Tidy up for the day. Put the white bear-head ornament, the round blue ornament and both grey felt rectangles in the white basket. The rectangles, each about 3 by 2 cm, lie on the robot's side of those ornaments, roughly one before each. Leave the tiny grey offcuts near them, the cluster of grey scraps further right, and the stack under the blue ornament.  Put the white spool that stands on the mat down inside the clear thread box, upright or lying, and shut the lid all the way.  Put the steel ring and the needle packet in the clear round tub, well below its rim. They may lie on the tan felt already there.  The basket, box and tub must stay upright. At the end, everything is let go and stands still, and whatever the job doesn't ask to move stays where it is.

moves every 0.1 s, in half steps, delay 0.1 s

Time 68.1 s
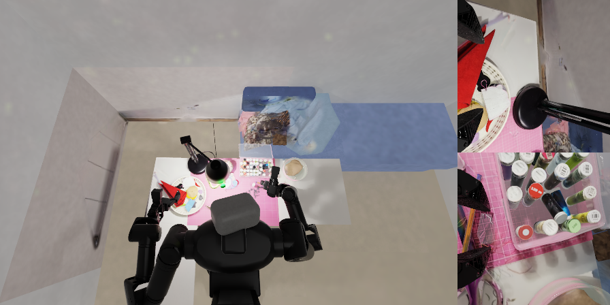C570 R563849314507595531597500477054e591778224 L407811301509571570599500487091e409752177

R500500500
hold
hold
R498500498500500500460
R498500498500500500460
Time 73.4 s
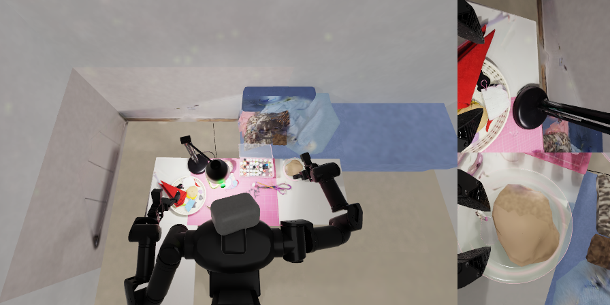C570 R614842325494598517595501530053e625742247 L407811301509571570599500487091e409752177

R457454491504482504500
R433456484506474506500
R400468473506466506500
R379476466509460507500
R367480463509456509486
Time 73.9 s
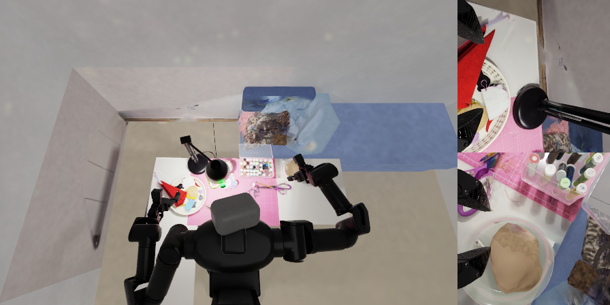C570 R594832322485597521585502553053e628737244 L407811301509571570599500487091e409752177

R371482461507456508486
R369482461507458508489
R367478465509458507500
R367478467509458507500
R370480469509458509500
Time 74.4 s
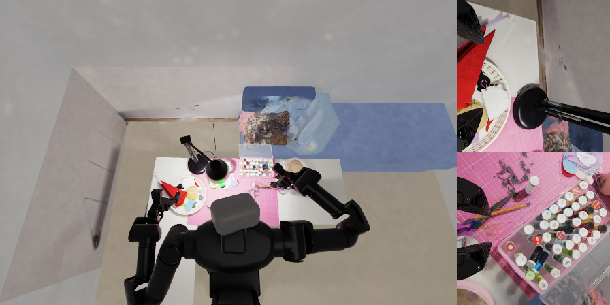C570 R561827312471594519559502581039e627739244 L407811301509571570599500487091e409752177

R386490476509464509500
R404500480506470506500e475544518
R435512486504480504500e477540514
R453518493502490504500
R482514497
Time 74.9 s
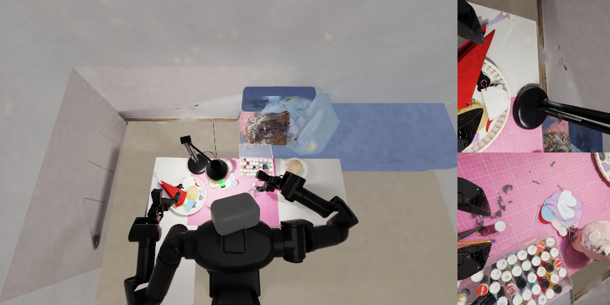C570 R541828309463591516539500592039e622747248 L407811301509571570599500487091e409752177

R494506498
hold
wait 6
R496508502
R490516505
R486526505
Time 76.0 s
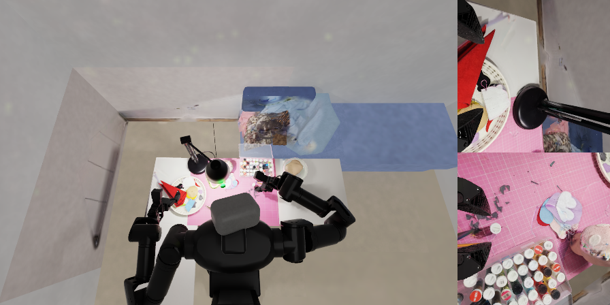C570 R539830309463591516539500592039e620750249 L407811301509571570599500487091e409752177

R484530505
R488526503
R492518501
R498512500
R498508500
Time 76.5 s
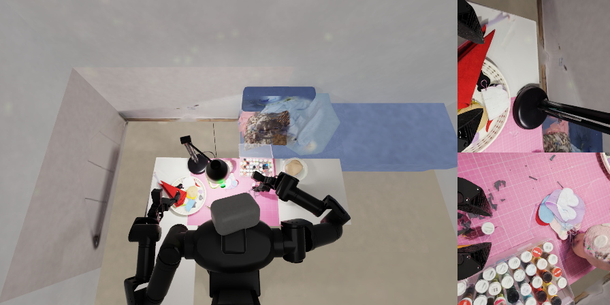C570 R537836310463591516539500592039e618753250 L407811301509571570599500487091e409752177

R498504500500500500461
R498502498500500500461
R500500500500500500471
R500500500500500500484
R500500500500500500484
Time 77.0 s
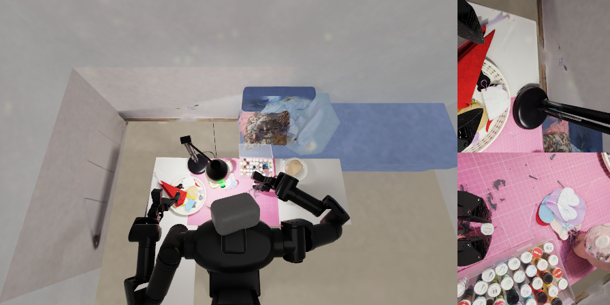C570 R537836310463591516539500592016e618753250 L407811301509571570599500487091e409752177

R500500500500500500484
R500494500
R500486500
R498474500
R498466502
R498476504
R498490504
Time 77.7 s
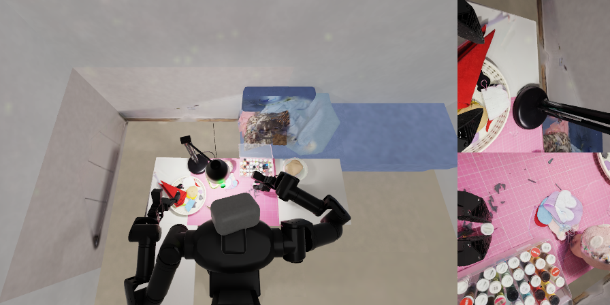C570 R537832310463591516539500592016e619752251 L407811301509571570599500487091e409752177

hold
hold
R506474506500492500490
R513452511500486500490
R530438530502480500490
R543436537502476500490
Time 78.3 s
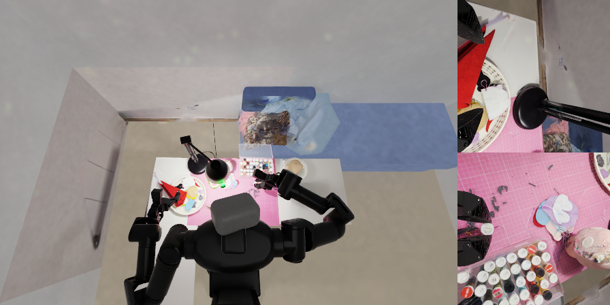C570 R539824311460591511530502595016e621746253 L407811301509571570599500487091e409752177

R568456554504470498490
R578478561502466498490
R586498560500470496490
R578502557500474498490
R557514542500482498490
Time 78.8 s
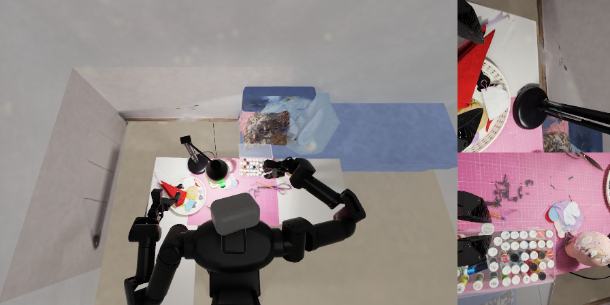C570 R555817325458591500501500600016e625735255 L407811301509571570599500487091e409752177

R538524530500490498490
R515540511
R508552503
R500560496
R500560496e486536497
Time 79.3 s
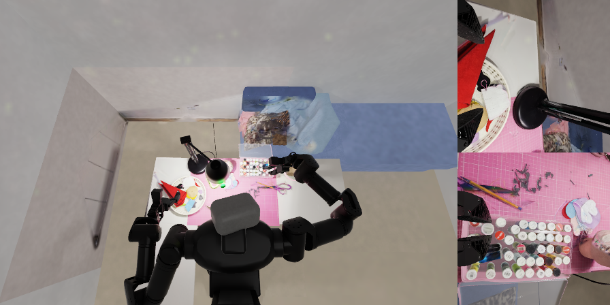C570 R560826329459591499496500600016e624739257 L407811301509571570599500487091e409752177

R502552496e486534497
R500544496
R502524500500502500514
R500510498500500500508
R500504498500500500506
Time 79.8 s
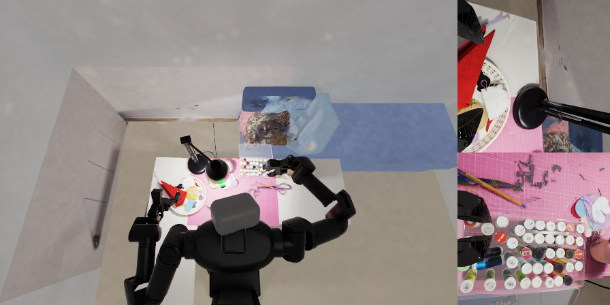C570 R560834329459591499496500600023e621744257 L407811301509571570599500487091e409752177

hold
hold
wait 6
R502478500
R502456500
R501448512500502502500
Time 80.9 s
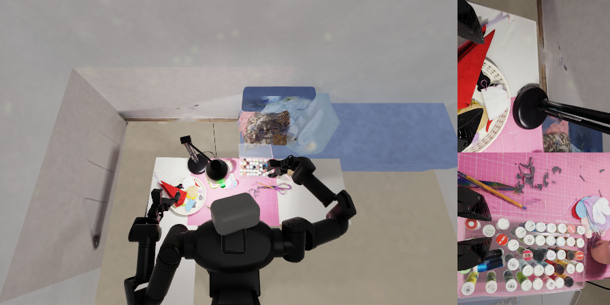C570 R561832328459591498497501600024e622743257 L407811301509571570599500487091e409752177

R503454520500506502500
R510470527493524509505
R512482533487540515505
R521494545485550517508
R523500549483554519506
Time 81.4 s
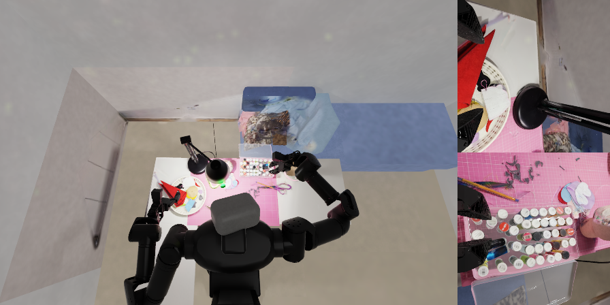C570 R564826334451587502522510597029e622742258 L407811301509571570599500487091e409752177

R528500554483556519509
R528500554483556519506
R526500554481556519509e475538510
R526500554481556519506e471540512
R522498555483556521509
